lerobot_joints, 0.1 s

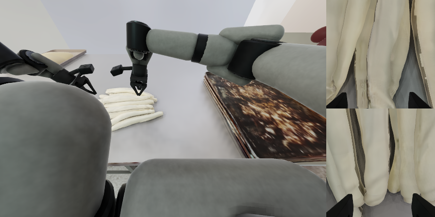R joints -82 -1 -60 -88 10 72 -72, 457 178 144, 0 20 -98, 100 9 2, 44. L joints -49 103 -42 -107 38 3 -74, 423 387 140, 14 -45 -88, -96 -29 0, 45. Torso joints 577. Base. Camera 66 61 422, 70 0 -72, 0 -100 0
{"right_j1.pos": -81.6, "right_j2.pos": -1.2, "right_j3.pos": -60.4, "right_j4.pos": -88.4, "right_j5.pos": 9.7, "right_j6.pos": 72.1, "right_j7.pos": -72.0, "right_grip.pos": 48, "left_j1.pos": -48.5, "left_j2.pos": 103.0, "left_j3.pos": -41.8, "left_j4.pos": -106.8, "left_j5.pos": 37.8, "left_j6.pos": 3.4, "left_j7.pos": -73.9, "left_grip.pos": 50, "t1.pos": 576.8, "forward.pos": 0.0, "left.pos": 0.0, "turn_left.pos": 0.0}

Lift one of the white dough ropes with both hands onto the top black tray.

{"right_j1.pos": -75.7, "right_j2.pos": -1.2, "right_j3.pos": -62.4, "right_j4.pos": -89.9, "right_j5.pos": 8.9, "right_j6.pos": 72.7, "right_j7.pos": -66.7, "right_grip.pos": 48, "left_j1.pos": -45.9, "left_j2.pos": 101.4, "left_j3.pos": -44.0, "left_j4.pos": -107.4, "left_j5.pos": 36.1, "left_j6.pos": 2.2, "left_j7.pos": -69.3, "left_grip.pos": 51, "t1.pos": 576.8, "forward.pos": 0.0, "left.pos": 0.0, "turn_left.pos": 0.0}
